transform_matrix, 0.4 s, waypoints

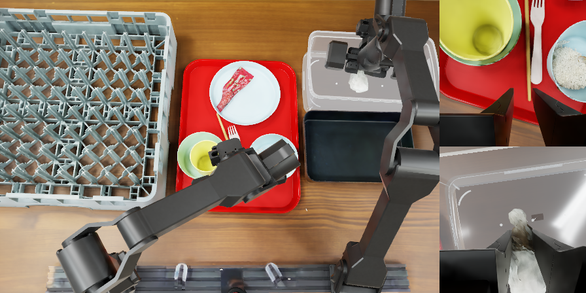R 488 -310 100, 26 -6 -96, -18 -98 1, 17. L 211 -8 99, 27 2 -96, 29 -95 7, 19. Camera 26 32 900, 31 0 -95, 0 -100 0
right matrix: 0.948 -0.182 0.261 0.488 -0.173 -0.983 -0.058 -0.310 0.267 0.009 -0.964 0.100; gripper: 0.017
left matrix: 0.918 0.294 0.267 0.211 0.301 -0.954 0.015 -0.008 0.259 0.066 -0.964 0.099; gripper: 0.019

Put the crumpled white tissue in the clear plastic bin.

right matrix: 0.953 -0.111 0.281 0.491 -0.098 -0.993 -0.057 -0.321 0.286 0.027 -0.958 0.033; gripper: 0.011
left matrix: 0.903 0.345 0.256 0.192 0.335 -0.938 0.084 -0.042 0.269 0.010 -0.963 0.073
